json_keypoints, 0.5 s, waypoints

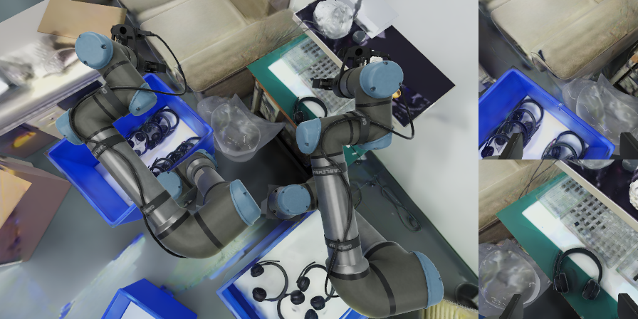R 373 -308 435, 50 1 -86, 2 -100 0, 87. L 378 320 428, 49 1 -87, 0 -100 -1, 88. Camera -88 -43 1135, 24 2 -97, 10 -99 0
{"right": {"points": [312.6, -309.3, 538.7, 371.6, -254.5, 434.8, 374.2, -361.7, 435.1]}, "left": {"points": [320.0, 318.1, 532.3, 378.7, 265.9, 426.8, 378.2, 373.5, 428.2]}}

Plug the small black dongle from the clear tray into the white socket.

{"right": {"points": [315.0, -334.8, 513.8, 358.3, -294.6, 403.7, 371.7, -363.5, 406.2]}, "left": {"points": [339.2, 265.9, 514.4, 398.8, 239.1, 408.7, 388.3, 302.8, 406.4]}}
